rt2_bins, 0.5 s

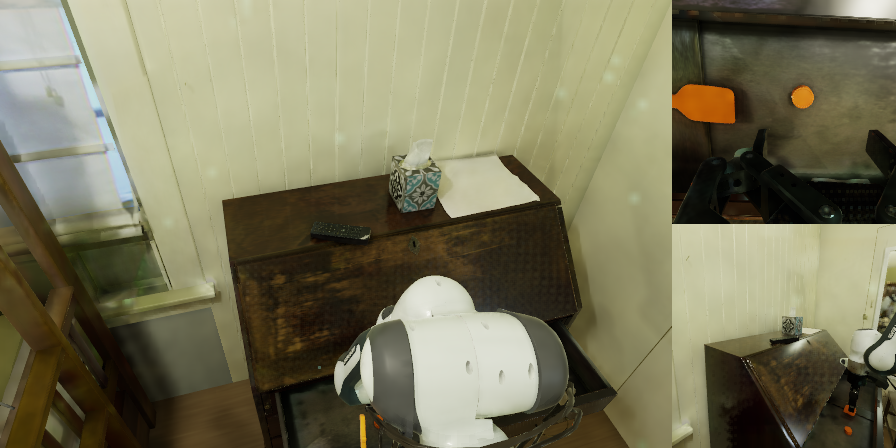R 342 -7 26, 0 0 -100, -23 97 0, 87. Camera -173 157 1074, 75 -5 -66, -7 -100 1

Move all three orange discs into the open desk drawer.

0 128 128 128 128 128 128 0
